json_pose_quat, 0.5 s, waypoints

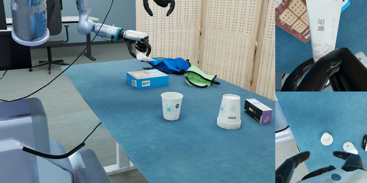R 400 -152 344, 0 0 -100, 97 -23 0, 46, tips 1 95 118, -7 133 144, -19 81 100, -37 87 96, -48 85 69. L 453 115 142, -2 -55 -84, 77 -54 34, 27, tips 1 97 111, 16 123 144, 23 81 93, 34 84 74, 48 88 61. Camera -38 -1046 403, 36 88 -31, 93 -37 0
{"right": {"position": [0.400, -0.152, 0.344], "rotation": [0.001, 0.785, 0.619, -0.002], "gripper": 0.046, "thumb": [0.001, 0.095, 0.118], "index": [-0.007, 0.133, 0.144], "middle": [-0.019, 0.081, 0.100], "ring": [-0.037, 0.087, 0.096], "little": [-0.048, 0.085, 0.069]}, "left": {"position": [0.453, 0.115, 0.142], "rotation": [0.257, 0.869, 0.404, -0.128], "gripper": 0.027, "thumb": [0.001, 0.097, 0.111], "index": [0.016, 0.123, 0.144], "middle": [0.023, 0.081, 0.093], "ring": [0.034, 0.084, 0.074], "little": [0.048, 0.088, 0.061]}}

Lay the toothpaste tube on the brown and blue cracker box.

{"right": {"rotation": [0.001, 0.785, 0.620, -0.002], "gripper": 0.052, "thumb": [0.001, 0.095, 0.117], "index": [-0.007, 0.132, 0.144]}, "left": {"position": [0.470, 0.148, 0.105], "rotation": [0.136, 0.929, 0.340, -0.059], "gripper": 0.000}}
